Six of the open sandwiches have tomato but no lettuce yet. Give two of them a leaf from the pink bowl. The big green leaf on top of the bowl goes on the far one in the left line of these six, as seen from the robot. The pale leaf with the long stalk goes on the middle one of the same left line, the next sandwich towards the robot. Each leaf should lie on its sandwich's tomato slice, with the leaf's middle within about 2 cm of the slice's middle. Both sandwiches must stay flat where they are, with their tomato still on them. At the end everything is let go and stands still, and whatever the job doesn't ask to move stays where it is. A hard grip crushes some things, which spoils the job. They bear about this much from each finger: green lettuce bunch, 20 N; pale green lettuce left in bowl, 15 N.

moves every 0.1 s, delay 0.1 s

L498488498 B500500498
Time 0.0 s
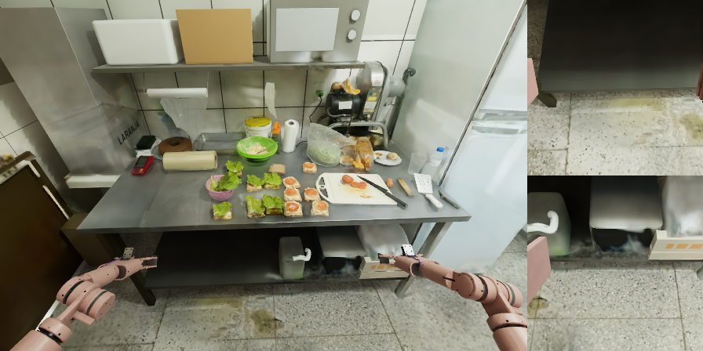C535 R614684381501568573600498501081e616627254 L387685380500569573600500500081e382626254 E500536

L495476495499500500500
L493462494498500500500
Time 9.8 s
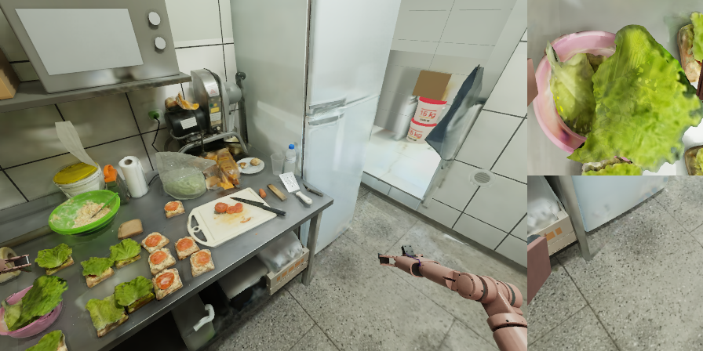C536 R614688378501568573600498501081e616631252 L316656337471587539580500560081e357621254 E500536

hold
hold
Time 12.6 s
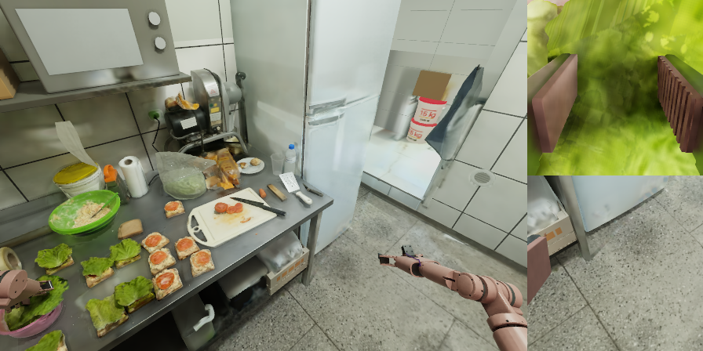C536 R614688378501568573600498501081e616631252 L320684337467587537575501566040e370627247 E500536

L500492500500500500507
L500484500
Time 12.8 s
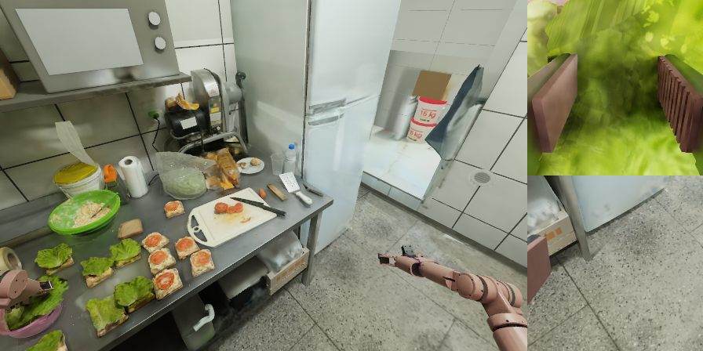C536 R614688378501568573600498501081e616631252 L320684337467587536575501566040e370627247 E500536

L500480501
L499478501
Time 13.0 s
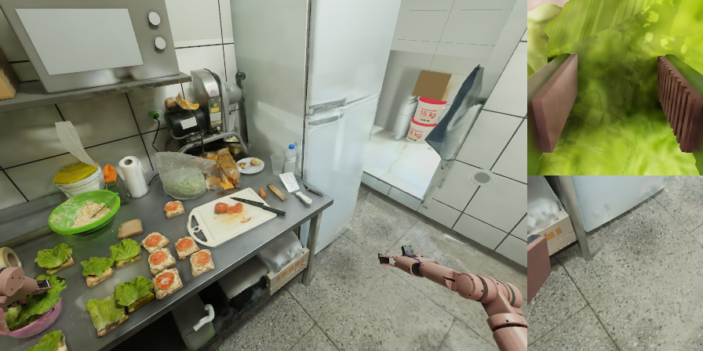C536 R614688378501568573600498501081e616631252 L320680337467587536575501566040e369626248 E500536

L499487500
L500497501
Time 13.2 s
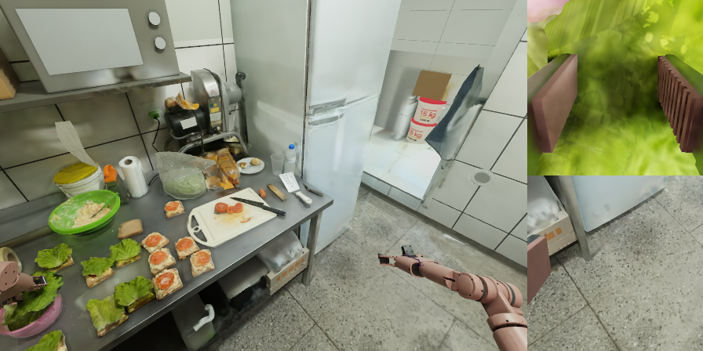C536 R614688378501568573600498501081e616631252 L320676337467587536575501567040e368626249 E500536

hold
hold
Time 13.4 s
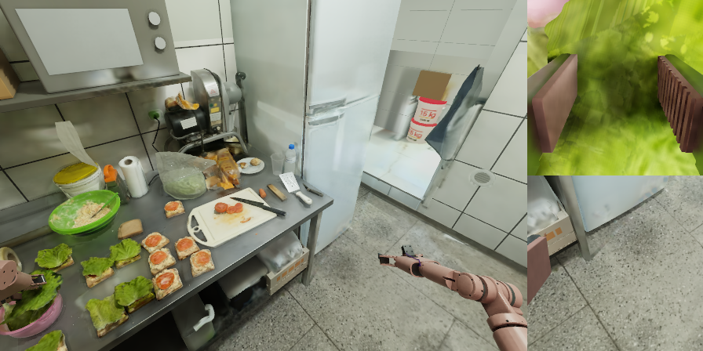C536 R614688378501568573600498501081e616631252 L320675337467587536575501566040e368626249 E500536

L507500509
L515499518
L524499530500504500500
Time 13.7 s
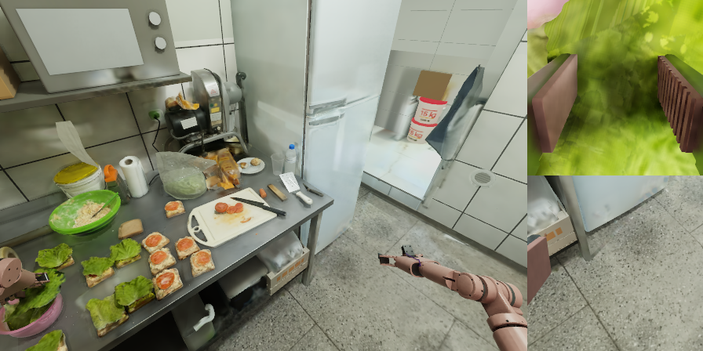C536 R614688378501568573600498501081e616631252 L322675339467587536575501566040e369626252 E500536

L531499539500508500500
L533498542500512500500
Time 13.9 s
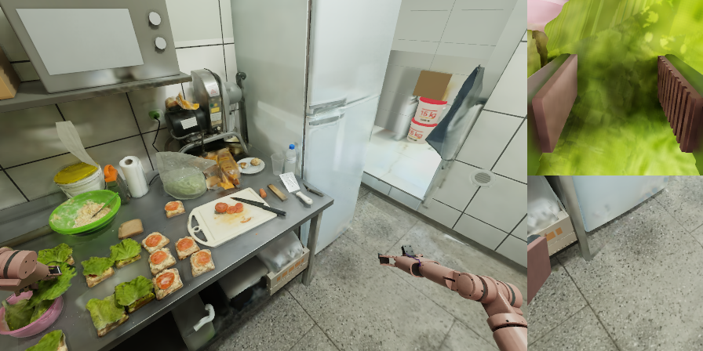C536 R614688378501568573600498501081e616631251 L328676347468587538578501563040e370626257 E500536

L534498544500514499500
L534498544501515500500
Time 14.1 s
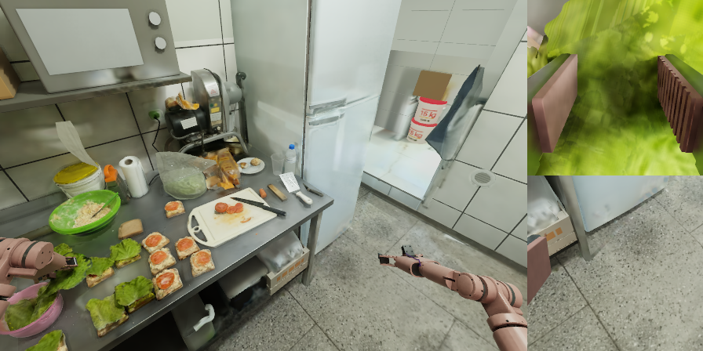C536 R614688378501568573600498501081e616631251 L335676355472587540583501555040e370626262 E500536

L534498544501517500500
L534499543500517500500
